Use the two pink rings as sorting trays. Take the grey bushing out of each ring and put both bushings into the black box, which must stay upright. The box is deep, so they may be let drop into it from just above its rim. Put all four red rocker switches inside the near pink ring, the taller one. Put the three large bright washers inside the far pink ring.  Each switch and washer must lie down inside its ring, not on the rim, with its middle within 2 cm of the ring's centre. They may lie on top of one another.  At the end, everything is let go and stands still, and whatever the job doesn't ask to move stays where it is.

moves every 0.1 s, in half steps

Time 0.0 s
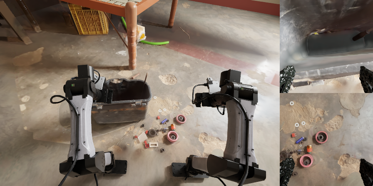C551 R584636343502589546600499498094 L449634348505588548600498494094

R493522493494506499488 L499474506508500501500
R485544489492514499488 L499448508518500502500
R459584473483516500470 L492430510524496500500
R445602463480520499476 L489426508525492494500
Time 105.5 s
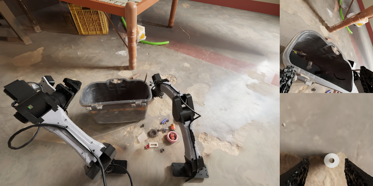C551 R530708408491594533595499530053 L426608340513547587563428529094

R502506499
R500506500
R499504498
R499506498
R499504498
R499504498
R500504500
R507510500499500498490
R514518502499500498490
R511522502499498498495
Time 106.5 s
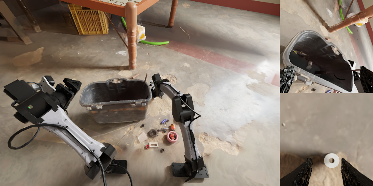C551 R530708408491594533595499530043 L426608340513547587563428529094

R511528502
R510530503
R510532503
R508530501
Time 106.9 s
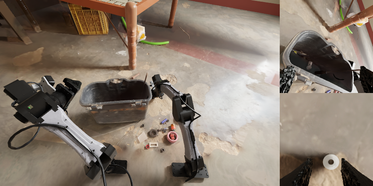C551 R531710408491594533596498530043 L426608340513547587563428529094

R507526503
R508524501
R508522501
R508522501
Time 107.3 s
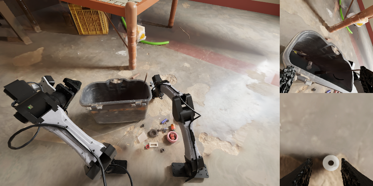C551 R531710408491594534595498530043 L426608340513547587563428529094

R507522500
R507522500
R503522498
R502520496
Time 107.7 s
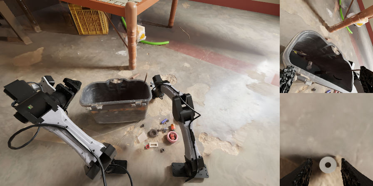C551 R532712408491594534595498530043 L426608340513547587563428529094

R499512496
R498508497
R499508496
R500508497
R499508496
R499508496
R500506497
R500508497497502500474
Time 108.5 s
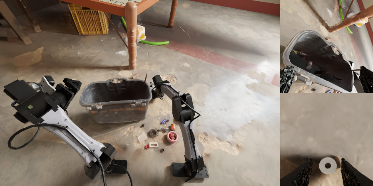C551 R532712408491594534595498531037 L426608340513547587563428529094

R500508497497500500474
R502506496497502500486
R504506495497502500494
R504506495497502500494
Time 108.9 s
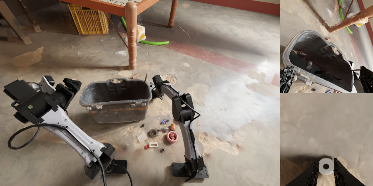C551 R531712409490594534595499531024 L426608340513547587563428529094

R504506495497502500494
R505496489493500497504
R506486481488500496500
R511456480485498496500
R515424482485498496500
R524382500496498498500
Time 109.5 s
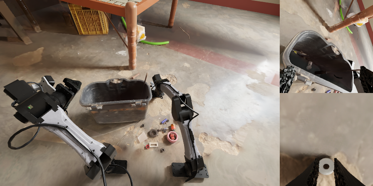C551 R532710407492596527595499531024 L426608340513547587563428529094

R530344523510496503500
R555350498519496506500
R573378458522496507500
R593412396515494504500
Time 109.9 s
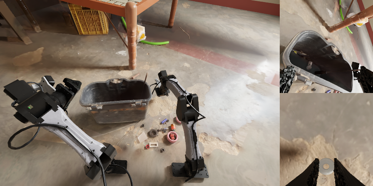C551 R544702401494597524595498530024 L426608340513547587563428529094

R590398391525492507500
R583388398531490510500
R580396402533490509500
R582412401530490508500
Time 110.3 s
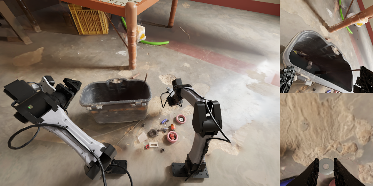C551 R561697376494597524595498530024 L426608340513547587563428529094

R583426395527490508500
R575448418529492507500
R562468439532492504500
R534500476531492503500
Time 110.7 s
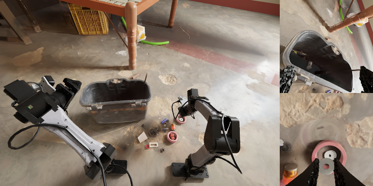C551 R576699357493596525596499528024 L426608340513547587563428529094

R514524500528494502500
R499520516524494503500
R494512519518496505500
R496492525517498503500
